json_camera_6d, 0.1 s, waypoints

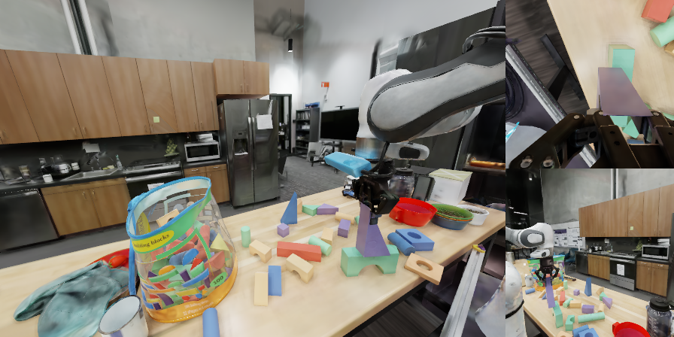R 311 130 448, 7 96 25, -1 -25 97, 29. Camera 475, -7 -96 -27
{"arm": {"position": [0.311, 0.130, 0.448], "rotation": [-0.997, 0.071, 0.011, -0.007, -0.254, 0.967], "gripper": 0.029}}

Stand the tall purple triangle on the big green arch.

{"arm": {"position": [0.355, 0.126, 0.467], "rotation": [-0.998, 0.070, -0.007, -0.026, -0.270, 0.962], "gripper": 0.000}}
